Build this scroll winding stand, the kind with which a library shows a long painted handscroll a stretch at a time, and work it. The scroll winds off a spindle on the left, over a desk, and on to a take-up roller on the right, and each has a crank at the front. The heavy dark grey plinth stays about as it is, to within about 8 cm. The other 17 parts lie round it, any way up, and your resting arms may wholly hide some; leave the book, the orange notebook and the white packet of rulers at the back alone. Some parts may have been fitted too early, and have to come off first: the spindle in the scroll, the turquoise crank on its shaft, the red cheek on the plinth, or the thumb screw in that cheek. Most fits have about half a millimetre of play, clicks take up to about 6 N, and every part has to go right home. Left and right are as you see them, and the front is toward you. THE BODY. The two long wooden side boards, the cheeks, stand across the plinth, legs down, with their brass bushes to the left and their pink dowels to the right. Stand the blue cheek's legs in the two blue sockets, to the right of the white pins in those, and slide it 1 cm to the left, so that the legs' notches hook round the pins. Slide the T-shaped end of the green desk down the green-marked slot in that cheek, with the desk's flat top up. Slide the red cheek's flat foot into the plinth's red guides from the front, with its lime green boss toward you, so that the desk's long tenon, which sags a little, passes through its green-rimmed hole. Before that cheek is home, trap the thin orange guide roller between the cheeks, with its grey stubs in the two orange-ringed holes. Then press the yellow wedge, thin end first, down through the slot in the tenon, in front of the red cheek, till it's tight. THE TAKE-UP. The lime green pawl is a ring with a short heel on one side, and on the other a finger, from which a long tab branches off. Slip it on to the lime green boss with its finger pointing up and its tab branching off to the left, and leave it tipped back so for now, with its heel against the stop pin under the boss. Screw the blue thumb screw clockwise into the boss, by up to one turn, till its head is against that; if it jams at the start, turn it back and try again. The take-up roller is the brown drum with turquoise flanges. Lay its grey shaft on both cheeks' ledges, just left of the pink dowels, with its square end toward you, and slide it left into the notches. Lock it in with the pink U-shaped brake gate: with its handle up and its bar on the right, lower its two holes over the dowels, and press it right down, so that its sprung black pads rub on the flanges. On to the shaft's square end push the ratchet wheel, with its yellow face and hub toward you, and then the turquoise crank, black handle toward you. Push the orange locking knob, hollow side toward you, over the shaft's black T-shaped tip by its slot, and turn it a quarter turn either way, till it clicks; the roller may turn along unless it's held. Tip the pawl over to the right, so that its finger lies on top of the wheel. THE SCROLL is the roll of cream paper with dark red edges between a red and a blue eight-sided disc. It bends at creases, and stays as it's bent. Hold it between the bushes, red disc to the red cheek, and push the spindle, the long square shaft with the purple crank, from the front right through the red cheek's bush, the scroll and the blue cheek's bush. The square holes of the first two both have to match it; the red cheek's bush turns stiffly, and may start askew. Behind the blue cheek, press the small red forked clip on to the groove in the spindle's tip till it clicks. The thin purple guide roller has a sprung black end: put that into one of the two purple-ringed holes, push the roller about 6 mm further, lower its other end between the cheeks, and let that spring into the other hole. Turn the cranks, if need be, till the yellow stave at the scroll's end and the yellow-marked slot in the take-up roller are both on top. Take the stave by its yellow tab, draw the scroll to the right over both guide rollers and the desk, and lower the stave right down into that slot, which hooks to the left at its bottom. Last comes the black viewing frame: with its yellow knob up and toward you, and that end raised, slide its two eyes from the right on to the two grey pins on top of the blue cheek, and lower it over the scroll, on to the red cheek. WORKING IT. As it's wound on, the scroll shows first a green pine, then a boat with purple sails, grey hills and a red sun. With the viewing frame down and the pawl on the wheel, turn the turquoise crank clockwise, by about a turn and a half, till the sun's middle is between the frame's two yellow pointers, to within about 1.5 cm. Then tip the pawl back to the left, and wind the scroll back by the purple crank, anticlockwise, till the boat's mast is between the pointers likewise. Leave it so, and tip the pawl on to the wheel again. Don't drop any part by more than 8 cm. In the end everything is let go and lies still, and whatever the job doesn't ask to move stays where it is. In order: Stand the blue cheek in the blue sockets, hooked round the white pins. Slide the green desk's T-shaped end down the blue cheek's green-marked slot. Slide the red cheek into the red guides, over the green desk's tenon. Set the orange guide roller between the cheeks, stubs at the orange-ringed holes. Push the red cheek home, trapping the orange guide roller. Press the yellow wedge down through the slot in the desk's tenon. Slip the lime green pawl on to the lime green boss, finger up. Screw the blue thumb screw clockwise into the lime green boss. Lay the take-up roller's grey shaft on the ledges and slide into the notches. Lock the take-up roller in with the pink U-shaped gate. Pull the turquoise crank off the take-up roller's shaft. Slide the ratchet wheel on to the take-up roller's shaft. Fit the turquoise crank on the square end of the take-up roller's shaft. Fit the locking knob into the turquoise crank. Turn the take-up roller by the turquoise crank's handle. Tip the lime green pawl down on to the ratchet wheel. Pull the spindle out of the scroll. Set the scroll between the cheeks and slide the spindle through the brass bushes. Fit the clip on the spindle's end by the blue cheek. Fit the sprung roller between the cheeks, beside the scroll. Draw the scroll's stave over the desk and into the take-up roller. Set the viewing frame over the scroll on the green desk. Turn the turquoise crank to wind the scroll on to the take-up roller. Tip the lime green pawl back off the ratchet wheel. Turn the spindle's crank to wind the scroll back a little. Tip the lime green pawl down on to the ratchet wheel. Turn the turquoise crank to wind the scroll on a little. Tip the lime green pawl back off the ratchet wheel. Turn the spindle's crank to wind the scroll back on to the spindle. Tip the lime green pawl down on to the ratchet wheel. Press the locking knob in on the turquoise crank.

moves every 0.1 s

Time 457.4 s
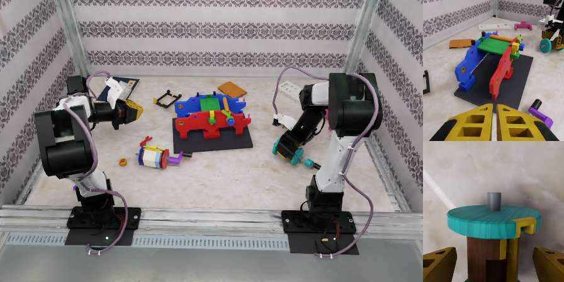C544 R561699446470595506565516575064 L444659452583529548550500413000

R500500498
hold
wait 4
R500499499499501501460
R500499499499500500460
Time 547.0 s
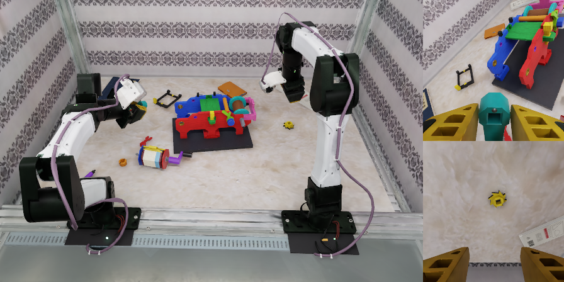C544 R563666478514598516477488596042 L444655452559541570560536428024

R511531506494484493500 L500499489484521473490
R510531505495486493500 L506504492485520472490
R509532505495488494500 L511508495486519472490
R508531504495490495500 L514505494490516478490
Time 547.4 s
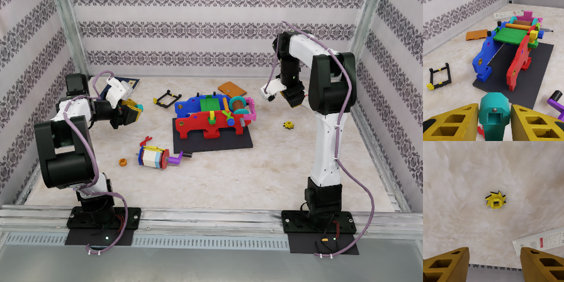C544 R565674481518597516464492593042 L441660454574537556556510418024

R508528504495491495500 L512499493494511484490
R507525502495493496500 L510492493499508490490
R506523500495495497500 L508492494499507492490
R506522498495496498500 L507494494499506493490
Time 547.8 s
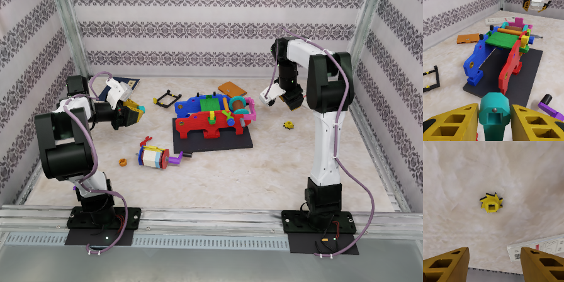C544 R565679484519597516458493590042 L443660453579533552553506415024

R505522497495497498500 L506494495499505493490
R505522496495497498500 L505496496498504494490
R505522497495497498500 L504498497498503495490
R505523496495497498500 L503499498498502497490
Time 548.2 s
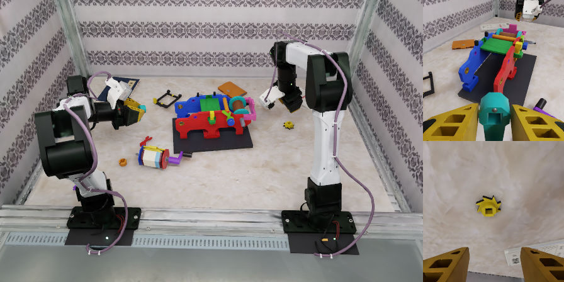C544 R565682485520597517456494589042 L444659452582529549550504414024

R505522496495497498500 L502500498
R505522495495497498500
R505521496495498498500
R505519495495498498500
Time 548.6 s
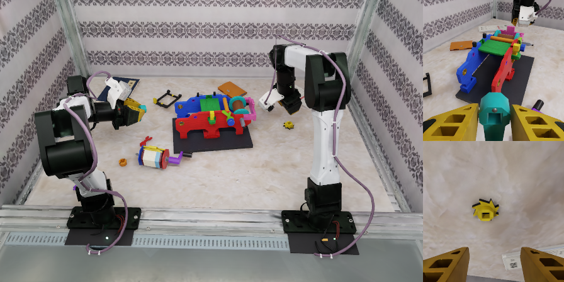C544 R565685487520596517454494589042 L444659452583528548549503413024

R505519495494498498500
R505519494494498498500
R505519493494498498500
R504515493495498498500
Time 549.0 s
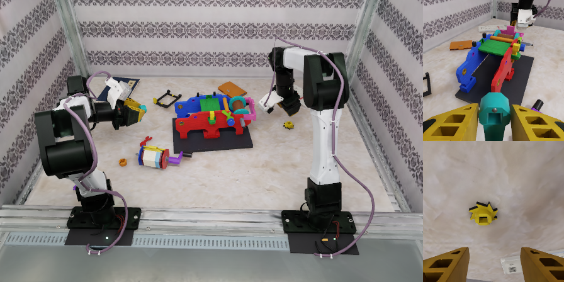C544 R565688488521596517453495588042 L444659452583528548549502413024

R504513492495499499500
R505512491495499499500
R505512490494499499500
R504512489494499499500
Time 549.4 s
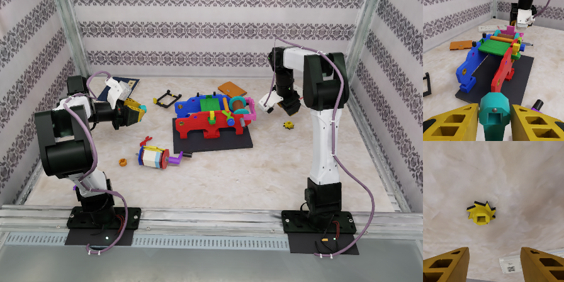C544 R565688488521596517453495588042 L444659452583528548549502413024

R504512489494499499500
R504511490495499499500
R504507493496500499500
R503503496
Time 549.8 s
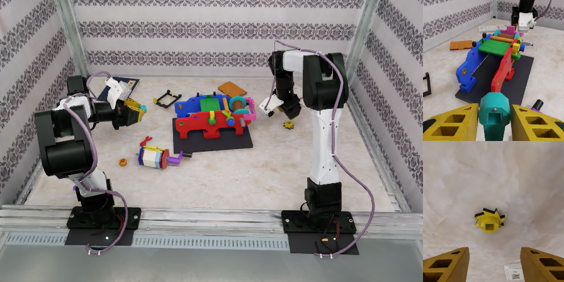C544 R566691486522597513452499588042 L444659452583528548549502413024

R502500498
R501499498
R501499498
R501499498
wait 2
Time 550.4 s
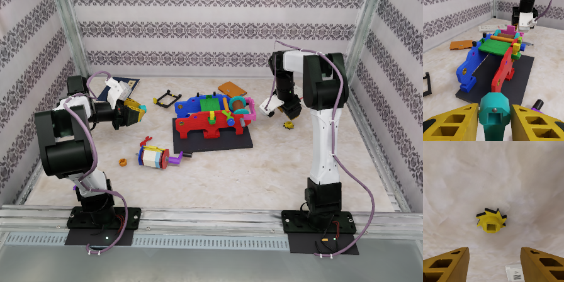C544 R566691486522597513452499588042 L444659452583529548550502413024

hold
hold
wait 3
R503509507502500500500
R506517511503500500500
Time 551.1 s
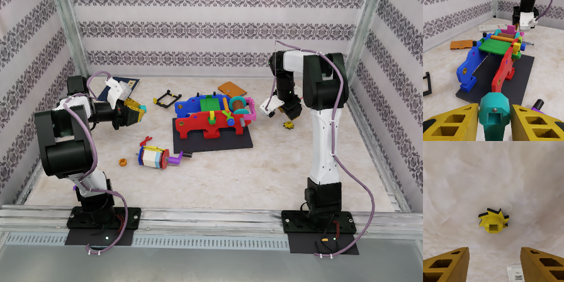C544 R567691486522597512453500588042 L444659452583529548550502413024

R507521513504500500500
R507524514505499500500
R504521515506498500500
R502515516507497501500
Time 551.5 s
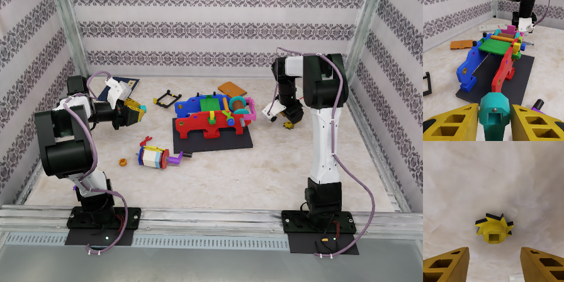C544 R570698487523597513453499588042 L444659452583529548550502413024

R501512511505498501500
R500511506503499501500
R499511502501500500500
R499511500499500500500
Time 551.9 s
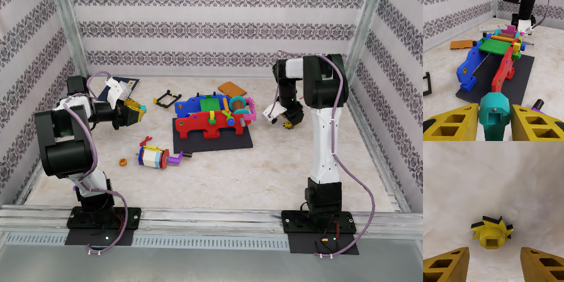C544 R570700488523596514453498588042 L444659452583529548550502413024

R499512499
R500511497499501500500
R500509498
R499506500
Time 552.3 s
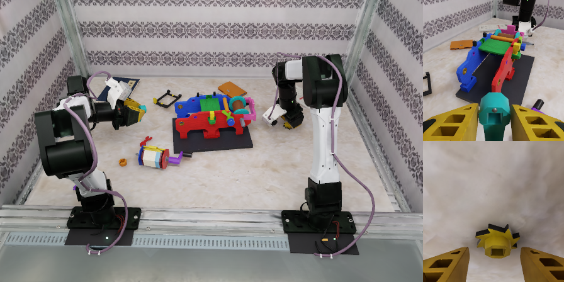C544 R571701487523597512453500588042 L444659452583529548550502413024

R499506501
R499506501
R499505501
R499505502
R499504502
R499503503
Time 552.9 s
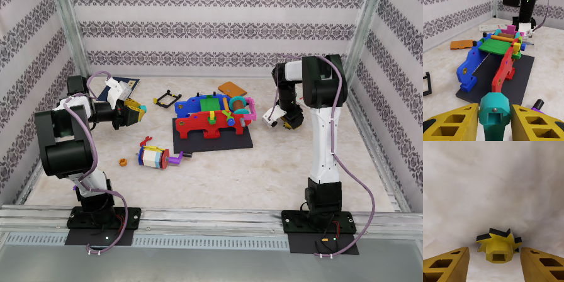C544 R571703486523597512453501588042 L444659452583529548550502413024

R499501502
R499500502
hold
hold
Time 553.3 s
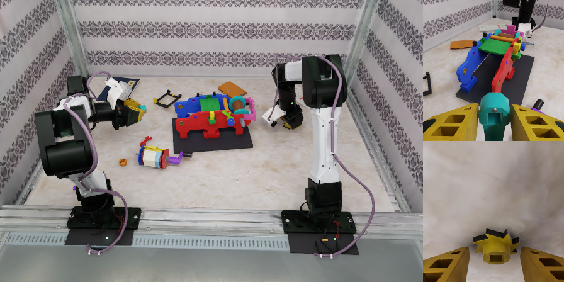C544 R570703487523597513453500588042 L444659452583529548550502413024

hold
hold
R500500500499500500460
R500500500499500500460
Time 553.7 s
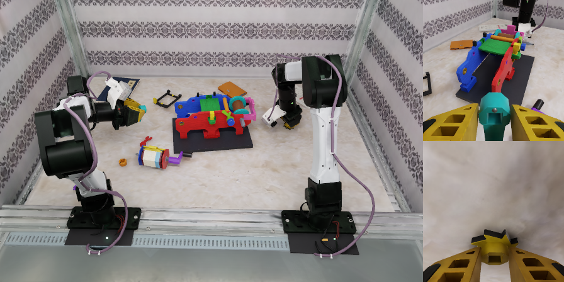C544 R571703487523597513453500588021 L444659452583529548550502413024

R500500500499500500480
R500499500500499500481
R500499500500499500481
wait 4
R500497500
R500495500
R500493500
R500491500
R500489500
R500487500
R499485501
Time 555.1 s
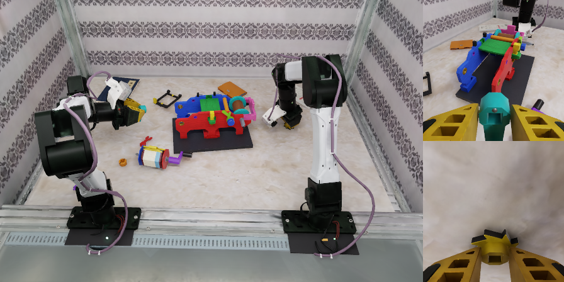C544 R571703487523597512453500588021 L444659452583529548550502413024

R499484501
R500483501
R500482500
R501474496502500501490
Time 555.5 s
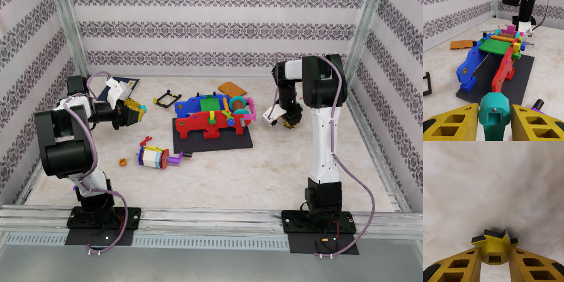C544 R571702486523597511453501588021 L444659452583529548550502413024

R502466491503500502490
R504461479506501503490
R507458468510502504490
R508462458511503506490
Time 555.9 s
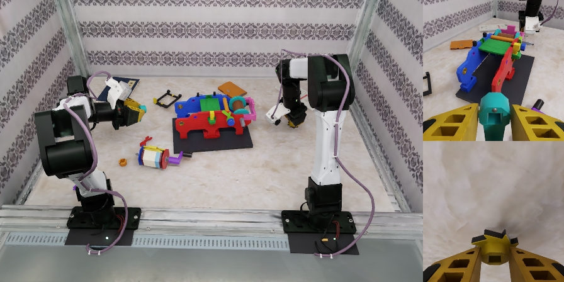C544 R573695478523597512454500589021 L444659452583529548550502413024

R505472474510503506490
R499476479514504508490
R493479478518505510490
R492479472518505511490
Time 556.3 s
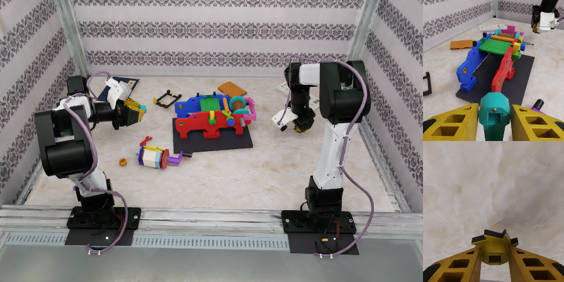C544 R575690466521596518457492590021 L444659452583529548550502413024

R488473474523507513490
R485472477527509514490
R486480485522507512490
R483480486522508514490
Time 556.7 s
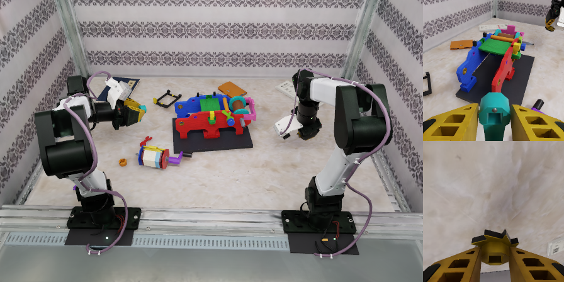C544 R574685455515593533466474590021 L444659452583529548550502413024

R479481488525508515490
R475482480527509517490
R473479480530509518490
R472478487531510518490
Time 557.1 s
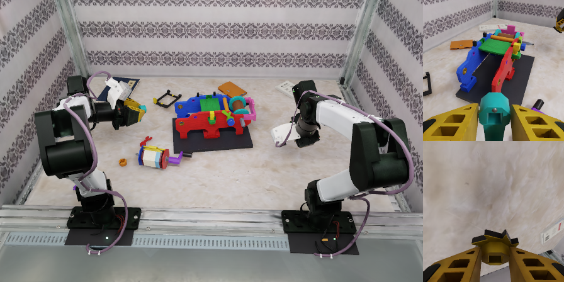C544 R568683445507586551475452584021 L444659452583529548550502413024

R473481489530512518490
R475482492529513518490
R477481493530515519490
R478481496530517519490
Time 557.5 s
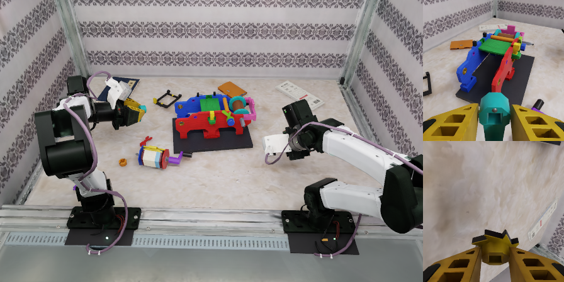C544 R559682438499573568485432572021 L444659452583529548550502413024

R478481498530518520490
R478482502531520521490
R479482504532522523490
R477481508533522525490
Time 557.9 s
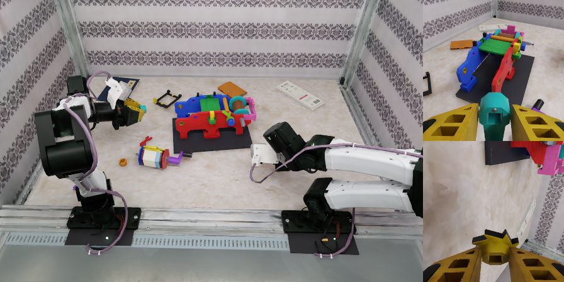C544 R549683434498557582496418556021 L444659452583529548550502413024

R476481510533523526490
R475481513532521527490
R473480513531519529490
R474479514529516529490
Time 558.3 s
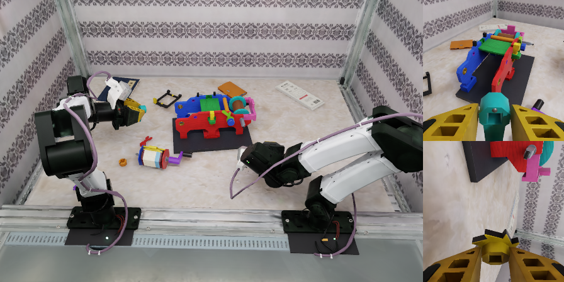C544 R541686436506538592507408537021 L444659452583529548550502413024

R475478514526513529490
R479479513522511527490
R481480511519508524490
R483482511516506521490
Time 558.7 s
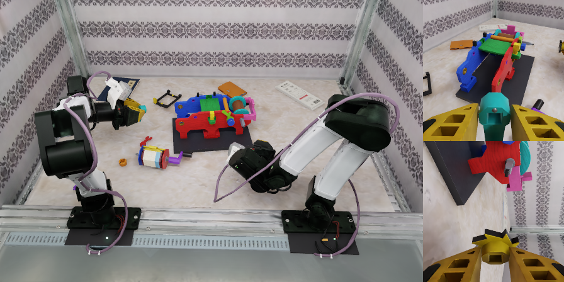C544 R535685439509524597521405522021 L444659452583529548550502413024

R484485511514505518490
R485487513512504516490
R486488514511504514490
R485487517511504514490
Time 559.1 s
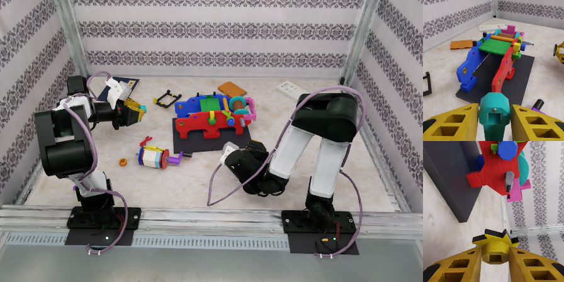C544 R531688442509519598526405516021 L444659452583529548550502413024

R484486518511504514490
R484483521510503514490
R485480521509503514490
R488479519508502513490
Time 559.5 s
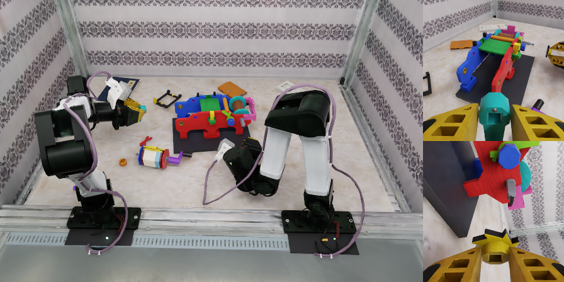C544 R528689448513514598529405510021 L444659452583529548550502413024

R488482516507500511490
R490485514505499510490
R490486513504498509490
R490485513504498509490
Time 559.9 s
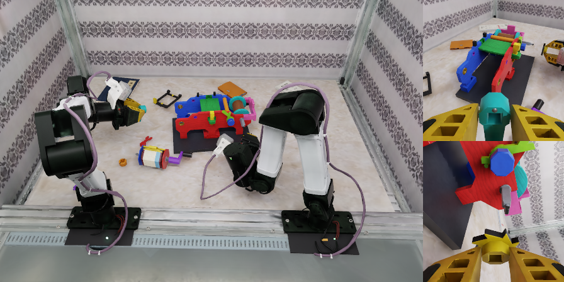C544 R528688451514513598531405508021 L444659452583529548550502413024

R490486513504497508490
R490488512504497508490
R491488509504497508490
R491487506504497508490
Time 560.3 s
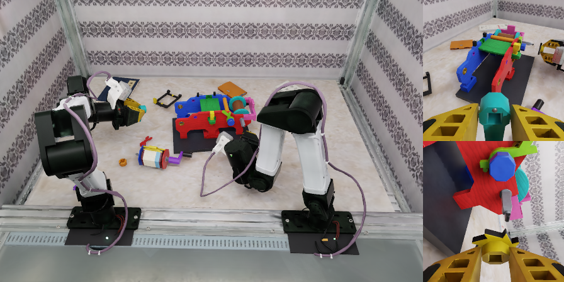C544 R527688453514513598531405508021 L444659452583529548550502413024

R491487505504497508490
R492487504504498508490
R492487504504498508490
R493487504504498508490
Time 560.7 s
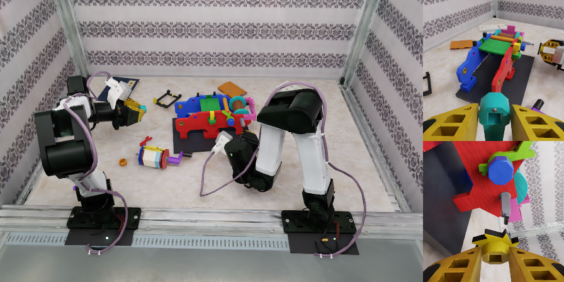C544 R527687454513512598532406508021 L444659452583529548550502413024

R494488504503499507490
R496491503503499506490
R497493501502499504490
R498494500502500503490
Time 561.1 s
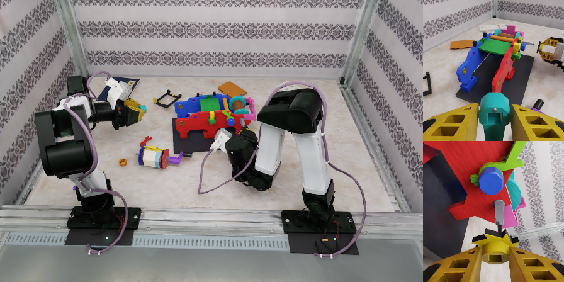C544 R525685455511511599537407506021 L444659452583529548550502413024

R500496500
R500498500
hold
hold
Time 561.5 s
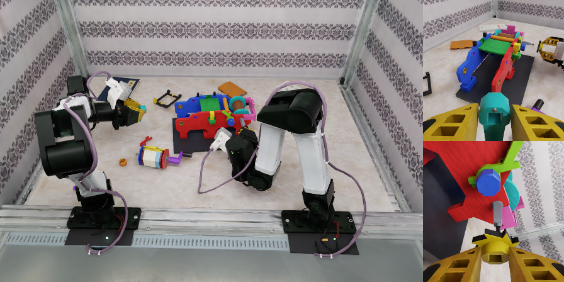C544 R525685455511510599538407505021 L444659452583529548550502413024

hold
R501499502
R502499505
R502499505
R501500507500501500490
R500501508
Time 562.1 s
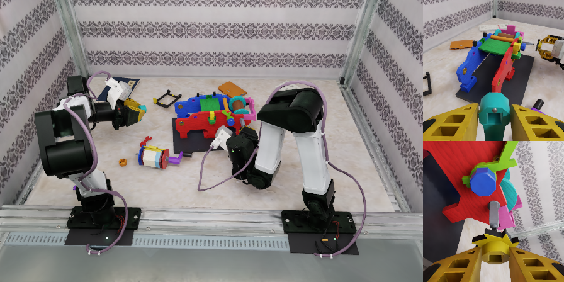C544 R526684456513510599538408504021 L444659452583529548550502413024

R500501506
R500503504
R499504501
R499504501
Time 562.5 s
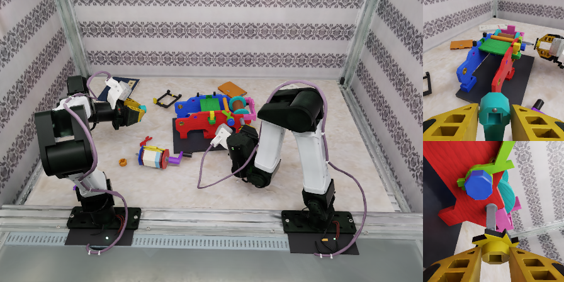C544 R526683457513509599538408504021 L444659452583529548550502413024

R499504500
R499504500
R499504500
R500504500
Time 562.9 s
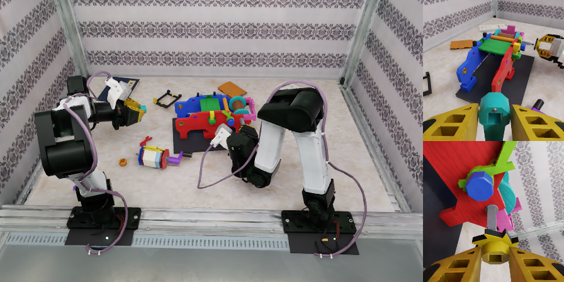C544 R526684457512510599538408504021 L444659452583529548550502413024

R500504500
R500504500
R501504500
R501503500
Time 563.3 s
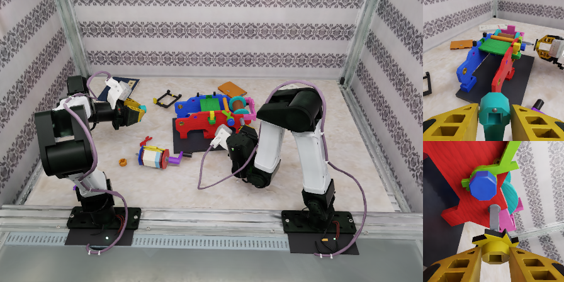C544 R526684457512510599538408505021 L444659452583529548550502413024

hold
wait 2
R500500501
R500501503
R500501504
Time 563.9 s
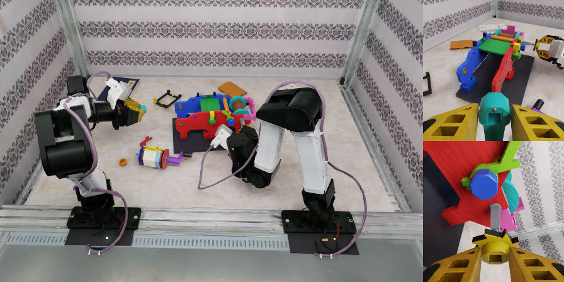C544 R526685458513510599538407505021 L444659452583529548550502413024

R499500504
R497498504501500503490
R497498505503500506490
R497497506502498502490
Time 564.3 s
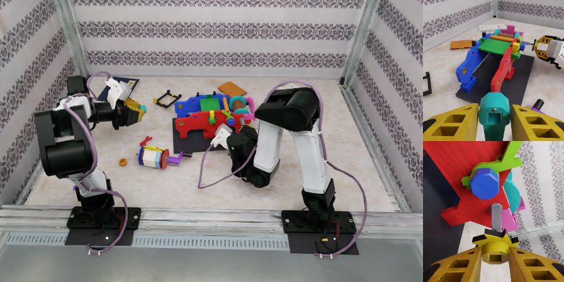C544 R526685459513510599539408504021 L444659452583529548550502413024

R497497506500497497490
R498496506498499496490
R497496505496500498490
R497496505498502503490
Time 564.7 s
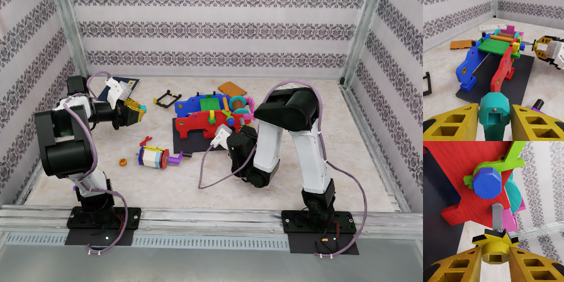C544 R526685459513510599536407505021 L444659452583529548550502413024

R497497505499503508490
R497497505502501506490
R497497505504499501490
R497496505502498500490
